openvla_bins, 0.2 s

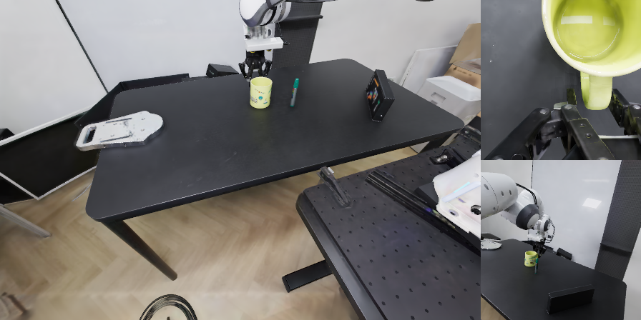R 66 -332 860, 5 79 61, -97 18 -15, 39. Camera 457, -2 -68 -73

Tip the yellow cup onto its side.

128 128 128 128 128 128 115
